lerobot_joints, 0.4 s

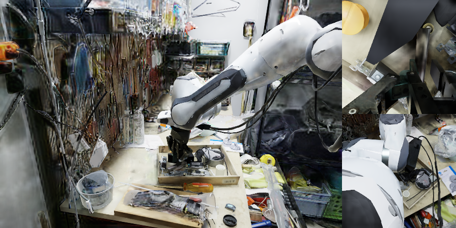R joints -18 30 10 -100 -7 138 -81, 682 -116 41, 10 -2 -99, -96 27 -10, 24. Camera 217 524 527, 58 -74 -34, -79 -62 1
{"j1.pos": -18.3, "j2.pos": 30.5, "j3.pos": 9.9, "j4.pos": -100.2, "j5.pos": -6.9, "j6.pos": 138.0, "j7.pos": -80.8, "grip.pos": 27}

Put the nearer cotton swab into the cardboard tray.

{"j1.pos": -13.2, "j2.pos": 31.8, "j3.pos": 11.1, "j4.pos": -90.4, "j5.pos": -6.6, "j6.pos": 127.7, "j7.pos": -72.3, "grip.pos": 36}
